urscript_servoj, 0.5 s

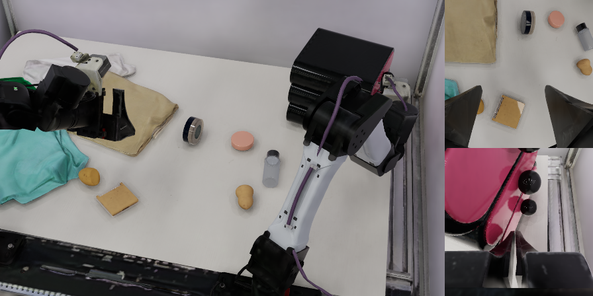R joints -31 119 56 45 -36 -8, 484 -476 72, 96 12 -24, 11 -99 -7, 3. L joints -57 65 44 -14 -29 -33, 235 64 180, 79 -34 -51, -27 -94 21, 84. Camera -659 -363 1048, 70 15 -70, 21 -98 0
servoj([-0.5365, 2.0696, 0.9766, 0.7816, -0.6276, -0.1340]) # right
rq_move(245) # right
servoj([-0.9903, 1.1294, 0.7638, -0.2429, -0.5079, -0.5673]) # left
rq_move(0) # left

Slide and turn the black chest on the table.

servoj([-0.5322, 2.0800, 1.0090, 0.8215, -0.6224, -0.1437]) # right
rq_move(248) # right
